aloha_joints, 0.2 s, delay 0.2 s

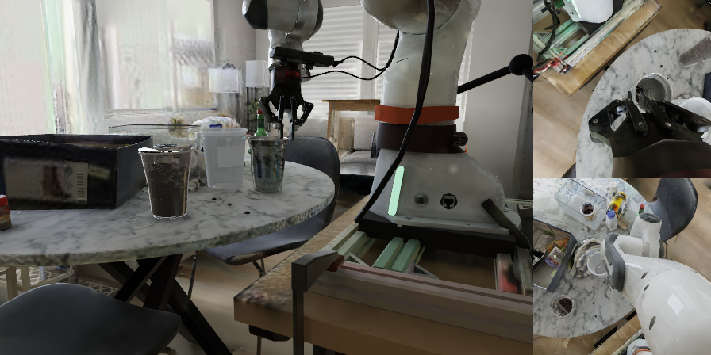R joints -15 -1 -19 -146 14 122 1, 306 -158 128, -21 38 -90, 73 67 11, 24. Camera -101 656 208, 48 -85 -20, -87 -49 0
[-0.267, -0.010, -0.334, -2.547, 0.239, 2.131, 0.016, 0.27]

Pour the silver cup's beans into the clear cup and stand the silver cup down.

[-0.255, 0.023, -0.321, -2.570, 0.264, 2.180, -0.012, 0.26]
